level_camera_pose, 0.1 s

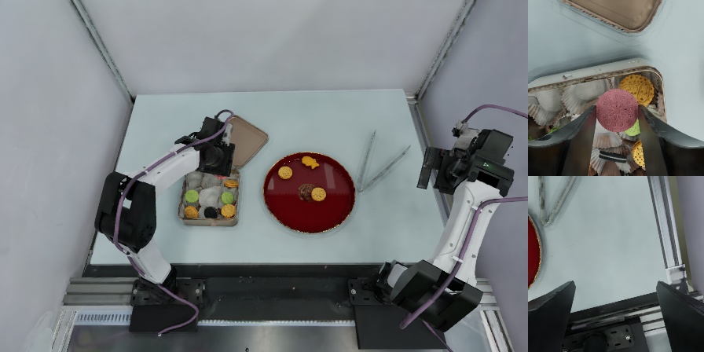R 427 738 397, 15 82 55, 96 0 -27, 85. L -165 875 536, 12 88 46, 98 -2 -22, 42. Camera 967, -3 86 51, 100 3 0
R607684349515582555596500473085 L459719384512588546598498478042

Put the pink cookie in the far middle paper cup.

R607684349515582555596500474085 L452718382510588546598500479032
